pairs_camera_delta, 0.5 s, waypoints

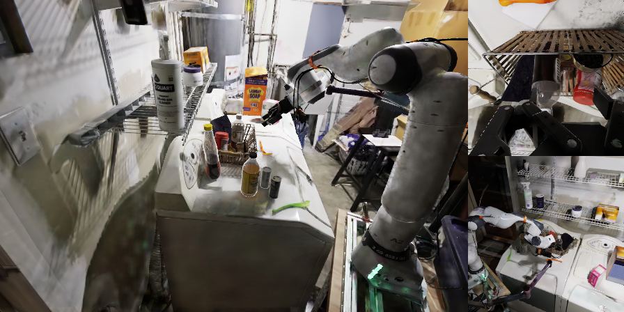R 149 -173 1139, -74 50 45, -12 56 -82, 70. Camera 630, 6 -85 -53

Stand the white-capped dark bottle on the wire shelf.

position x=-69 y=-47 z=+3 rotation rx=-1.0 ry=-4.4 rz=+14.9 grip=-1
